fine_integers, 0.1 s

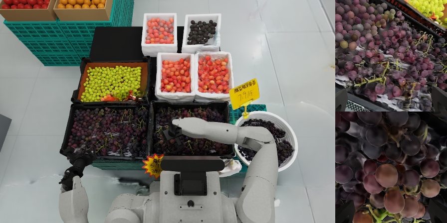R 410 65 126, -7 11 -99, -45 89 13, 76. L 288 534 246, 80 1 -60, 31 -86 40, 89. Camera 63 59 1325, 40 2 -91, 2 -100 -2
40975,6493,12601,7174,-30093,-1885,7616,28824,53425,24552,25320,6897,12769,8895

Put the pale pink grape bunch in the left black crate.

41068,6902,10525,7160,-30140,-1897,7604,28814,53438,24566,25323,6899,12770,8895
